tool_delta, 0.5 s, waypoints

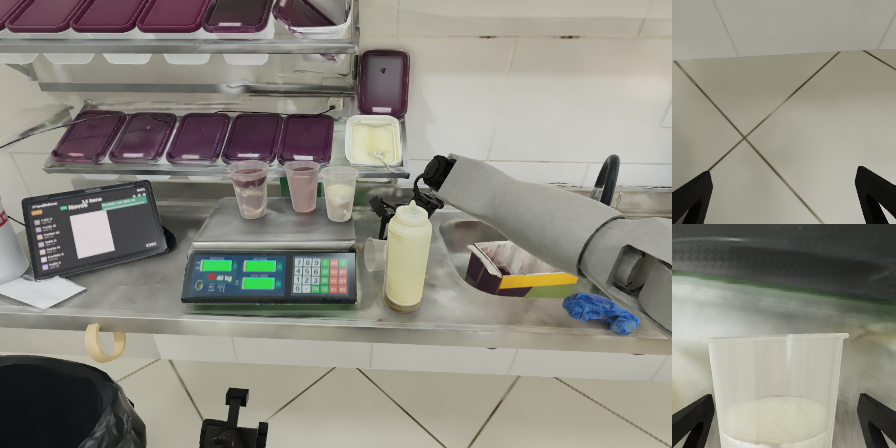R 123 427 640, -50 86 -7, -16 -1 99, 89. L -215 769 437, -4 64 77, 99 10 -3, 89. Base. Camera 466, 0 48 88, 100 0 0

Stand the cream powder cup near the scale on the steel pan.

R504500505500499500487 L500500500 B500500500
